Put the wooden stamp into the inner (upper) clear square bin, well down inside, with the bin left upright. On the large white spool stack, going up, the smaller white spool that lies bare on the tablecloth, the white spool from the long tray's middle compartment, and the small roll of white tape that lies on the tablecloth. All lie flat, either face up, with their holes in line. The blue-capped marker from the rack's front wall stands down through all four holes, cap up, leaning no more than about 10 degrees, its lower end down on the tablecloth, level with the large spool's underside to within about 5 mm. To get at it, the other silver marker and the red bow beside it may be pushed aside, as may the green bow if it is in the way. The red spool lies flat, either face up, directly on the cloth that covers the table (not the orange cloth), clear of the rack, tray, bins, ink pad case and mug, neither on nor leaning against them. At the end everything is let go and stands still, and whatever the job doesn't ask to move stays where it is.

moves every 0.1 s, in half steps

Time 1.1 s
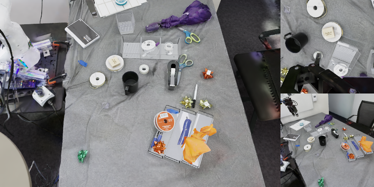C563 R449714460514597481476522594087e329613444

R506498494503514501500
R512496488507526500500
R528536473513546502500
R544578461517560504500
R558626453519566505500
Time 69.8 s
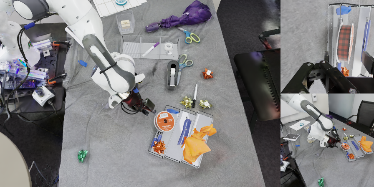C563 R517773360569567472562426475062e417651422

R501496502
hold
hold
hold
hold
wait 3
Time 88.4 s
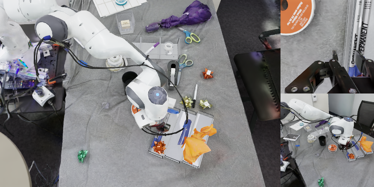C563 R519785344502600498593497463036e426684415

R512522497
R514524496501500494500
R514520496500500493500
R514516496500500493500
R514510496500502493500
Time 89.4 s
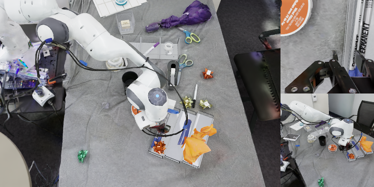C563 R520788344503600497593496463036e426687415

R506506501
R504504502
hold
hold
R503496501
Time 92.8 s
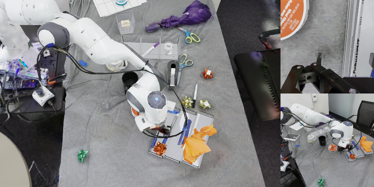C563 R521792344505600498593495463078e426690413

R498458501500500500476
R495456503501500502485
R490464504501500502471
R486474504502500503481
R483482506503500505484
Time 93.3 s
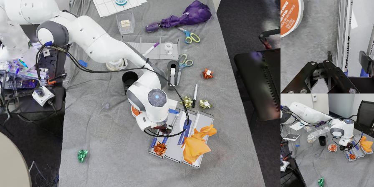C563 R523788343507600497593493463048e426689413

R480486505503500505491
R480488505
R480488505
R481488507
R483488506
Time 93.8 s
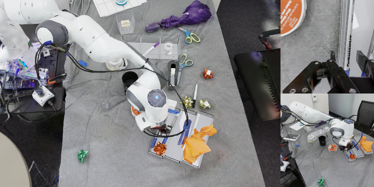C563 R522787343506600498593494463043e426688413

R488492507
R493496507
R497500507
R499504503
R502504499
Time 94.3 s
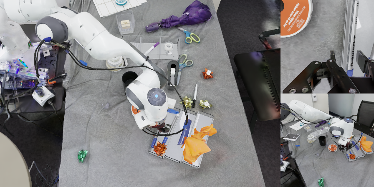C563 R520786345504600499593496463043e426685415

R502502496
R503502493
R504502495
R504502495
R505502497
R505502497
R505502497
R505502497
R505502497
R505502497
R505502497
R505502497
R505502497
R503502498
R503502498
R502504499
hold
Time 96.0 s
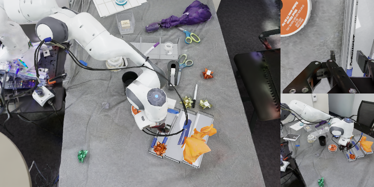C563 R521786344505600499593495463043e426685415

hold
hold
hold
R500498500500500500461
R500498500500500500461
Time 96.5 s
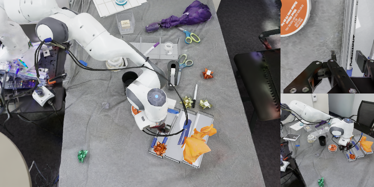C563 R521786344505600498593495463041e426686415

R500498500500500500464
R500500500500500500474
R500500500500500500484
R498500501500500500493
hold
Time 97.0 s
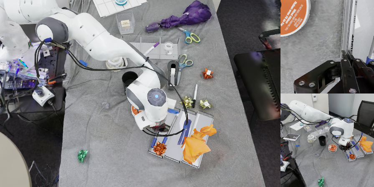C563 R521786344505600498593495463004e426686415

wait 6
R498506501
R498512501
R498516501
R498518501
R498516501
R499516503
R499514503500500500525
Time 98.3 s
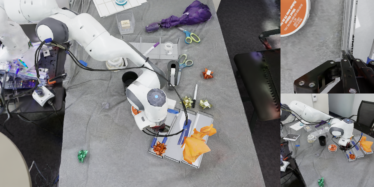C563 R521787344505600498593495463004e426686415

R499514503500500500525
R499514503500500500523
R499516503500500500513
R499514503
R499514503
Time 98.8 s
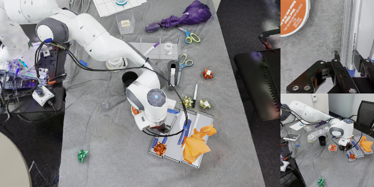C563 R521787344505600498593495463030e426686415

R499512503
R499512503
R499512503
R499512503
R499512503
R499512503
R499500503
R499488503
R499490503
R498492504
R498492504501500502474
R498492504501500502474
R497492502501500502478
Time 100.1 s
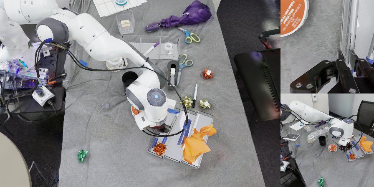C563 R521787343506600498593494463012e426686415

R495494503501500502488
R495494503
R495492503
R495492503
R495492503
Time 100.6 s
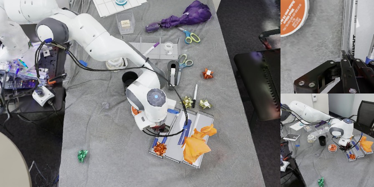C563 R521787343505600498593494463004e426686415

R495492503
R495492503
R495492503
R497494502
R497502502
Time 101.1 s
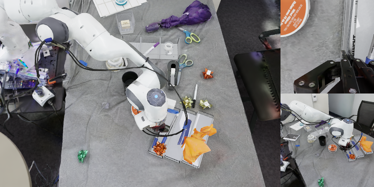C563 R521787344505600498593494463004e426686415

R498510501
R498516501
R498520501
R498520501
R500522500
R499520498499500503532
R499520498499500503532
R501520497498500501529
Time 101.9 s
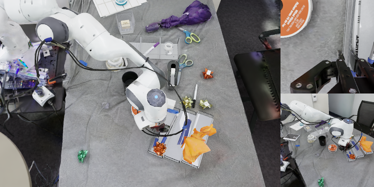C563 R520787344504600499593496463021e426686415

R505520497497500499520
R505520497497500499511
R505518497
R507518496
R507516496
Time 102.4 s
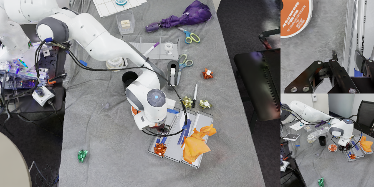C563 R520788344504600499593496463037e426686415

R507516496
R507516496
R507516496
R507516496
R505516497
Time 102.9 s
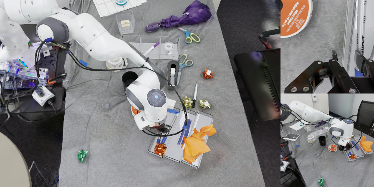C563 R520788344504600499593496463037e426686415

R505516497
R505516497
R505516497
R505514497
R507514496
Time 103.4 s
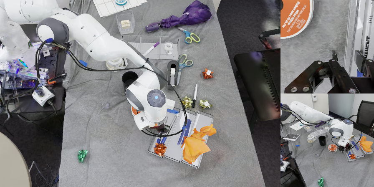C563 R519790345503600499593497463037e426687415

R510506494
R515492493
R510490494
R506492494
R503492493
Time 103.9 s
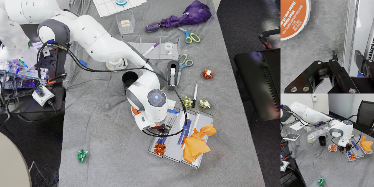C563 R521790344504600498593495463037e426688415

R501492494
R501494497
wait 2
R498500504
R498500504
R498500504
R498500504
R498500504
R498500504
R498500504
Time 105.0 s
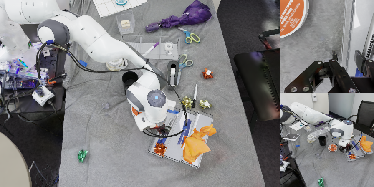C563 R521790343505600497593494463037e426688414

R493480507505500497490
R490458511509500492490
R489442509520502483492
R489432509526500474500
R494436506532500468491
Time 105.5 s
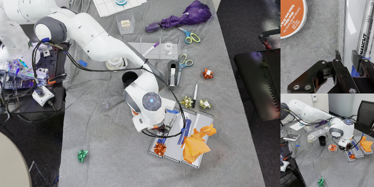C563 R522784344513599505591490460025e425684413

R498446504535500465491
R508464498535502465493
R517478494535502465500
R524496493533500466500
R527506490529498468500
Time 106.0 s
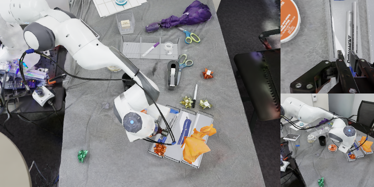C563 R524779342532592524587481454017e421679405

R524508490520498476500
R520518490511498484500
R516522495505496492500
R513524499500496496500
R513524499
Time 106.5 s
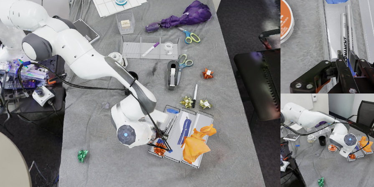C563 R527781341541585532585477452017e418686399

R510524496
R507524493
R505520490
R504514491
R504508491
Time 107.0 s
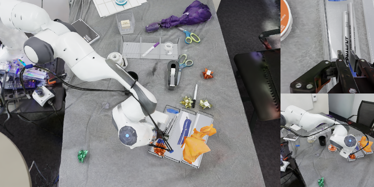C563 R528784342541585532585477453017e418689399

R503504493
R503502493
R501504494
R501504494
R500504496
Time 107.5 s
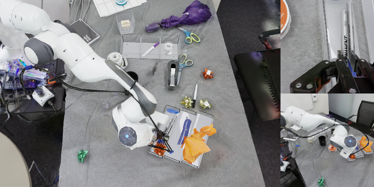C563 R528784341542585532585476453017e418690398

hold
hold
hold
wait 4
R500504504
R500508507
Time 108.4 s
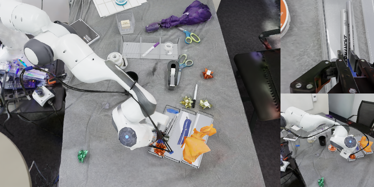C563 R528785341542585532585476453017e418691398

R500514507
R500518507
R500516504
R501518502
R502518499
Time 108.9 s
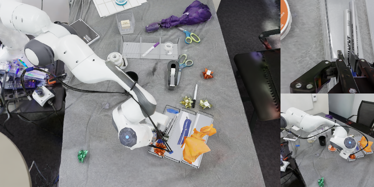C563 R528787342541585533585477453017e418692398

R503518498
R503518498
R502516499
R502516499
R499516498
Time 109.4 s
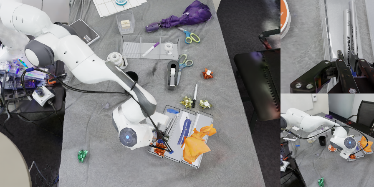C563 R528787342542585533585476453017e418693398

R499516498
R499516498
R499516498
R497514499
R497508499
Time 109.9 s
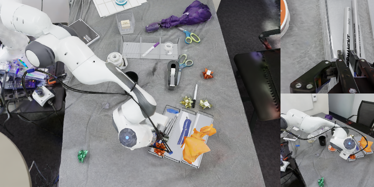C563 R528789342542585532585476453017e418694398

R500500500500500500500
hold
hold
hold
R500500500500500500486
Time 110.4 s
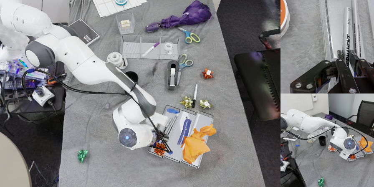C563 R528789342542585532585476453016e418694398

R500500500500500500486
R500500500500500500489
R500500500500500500491
R500500500500500500491
R500500500500500500491
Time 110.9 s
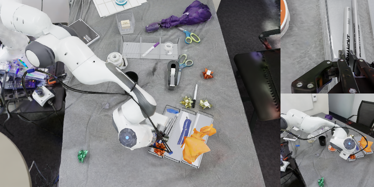C563 R528789342542585532585476453013e418694398

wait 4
R500470500
R500440500
R491402512491496501490
R484366524480494503490
R467340546468490506490
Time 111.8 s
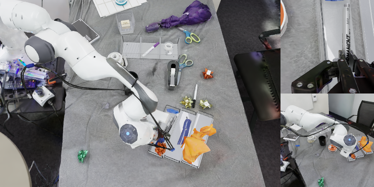C563 R530781341543586528585472456013e419687401

R461368547475492506490
R440370563471490511490
R412390578465486512490
R396392590456484513490e449290630
R406414584469488510490e448328602
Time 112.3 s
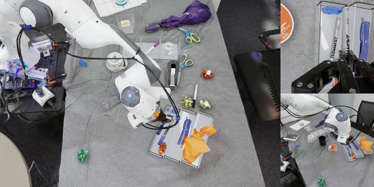C563 R529761349539592509588465469013e421661418

R402428596476488510490
R396442590479490508490
R395444586476488507490
R410450572481490507490
R414452579483490506490
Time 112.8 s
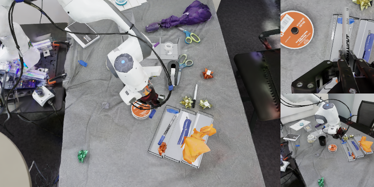C563 R519754363536593496591464480013e414644433

R414452581480490505490
R410452586477490505490
R422458576484492505490
R421460582484494505490
R420460580482494504490
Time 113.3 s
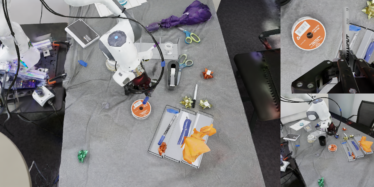C563 R511750375534593484593465491013e407635444

R416458585479492504490
R427464576485494502490
R426468581485494502490
R422468579483494503490
R418468584480492503490
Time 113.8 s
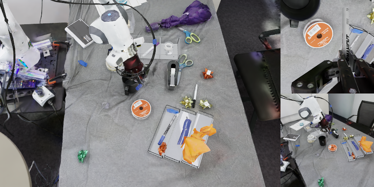C563 R503745387533590470594466501013e399629457

R430476574487494501490
R430480576487494501490
R426482574485492502490
R423480578479492504490
R435488561483494503490
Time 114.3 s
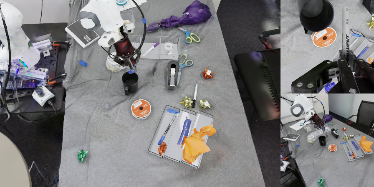C563 R494740402534586461594468511013e387626472

R436490560480494503490e434504580
R436490556477496505490
R431486559473494505490
R439490547479496504490
R436490549477496505490
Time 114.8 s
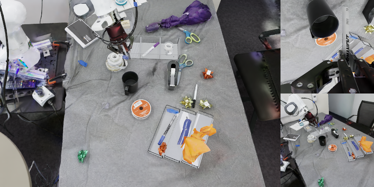C563 R488737415536580453593470521013e376629488

R432488549475498506490
R426486555472498508490
R435490543476500507490
R434490545478500506490
R431488545478500506490
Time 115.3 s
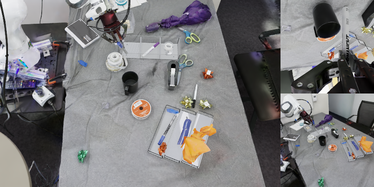C563 R480734428539572443592475531013e359639504

R425488551478500506490
R434490538483502506490
R434498541475500506490
R432504542471498506490
R433508539469498507490
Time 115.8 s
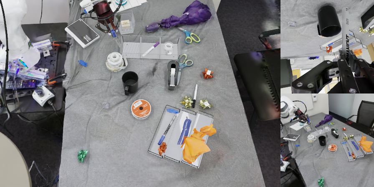C563 R472732441540565435591481538013e343649512

R443530526466496507490
R455544507465498505490
R465552489468498506490
R472546477473502505490
R477538474480502505490
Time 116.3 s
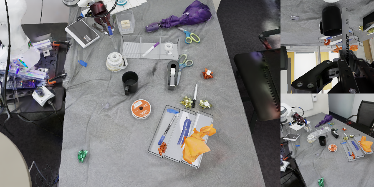C563 R467739447544553427588490546013e334663517

R483532476488504503490
R486530478493504504490
R490530483496504505490
R492530486498504504490
R493530488
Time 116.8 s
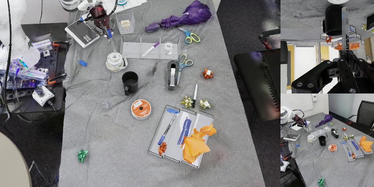C563 R466743445543548424588493546013e333669519

R494530490
R494526490
R492520491
R492516491
R492512491
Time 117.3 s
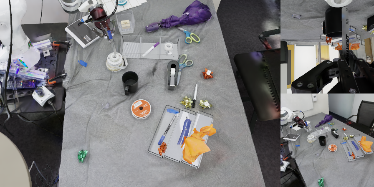C563 R467745445543548423589493546013e334670520

R491512489
R491512489
R490512492
R492512495
R493510500
R492508502
